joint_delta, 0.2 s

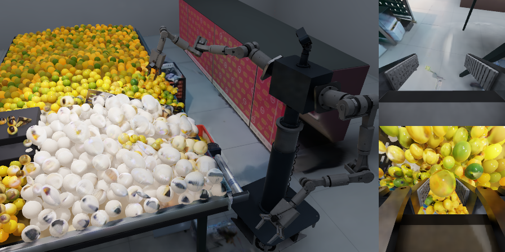R joints -83 29 131 -74 54 109 -50, 565 -789 232, 25 -22 -94, 48 -82 31, 47. L joints 88 95 -78 -89 16 41 -40, 536 437 -95, 76 0 -65, 1 -100 2, 81. Torso joints 152. Base. Head -37 34. Camera 1273 1059 1150, -40 -73 -56, -88 48 0

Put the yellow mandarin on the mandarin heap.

R467501518552484445460498 B500500500 E500500
